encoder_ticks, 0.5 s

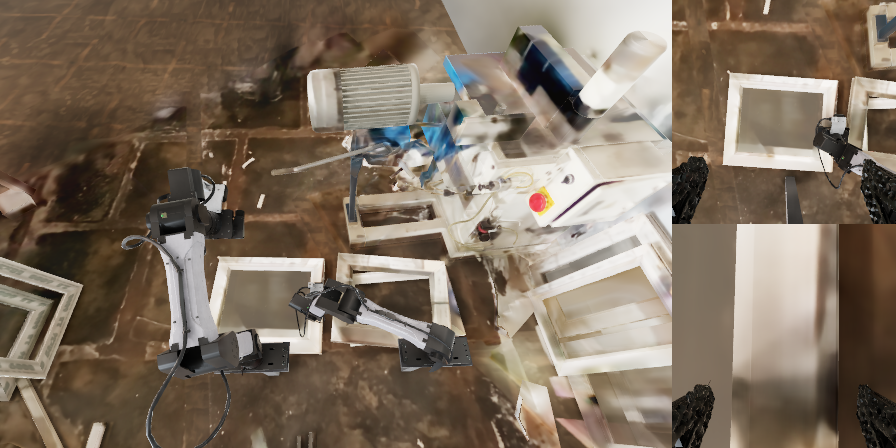R joints 64 188 112 -2 25 63, 264 98 40, 47 -2 -88, -4 -100 0, 86. L joints 11 77 98 -85 5 10, 273 311 703, 44 0 -90, 0 -100 0, 94. Camera -119 48 1375, 51 -3 -86, -3 -100 2
2775,4188,3325,2028,2330,2759,86,2177,2926,3163,1084,2105,2157,94

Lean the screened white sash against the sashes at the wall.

2773,4197,3323,2037,2330,2757,74,2177,2926,3163,1084,2105,2157,94
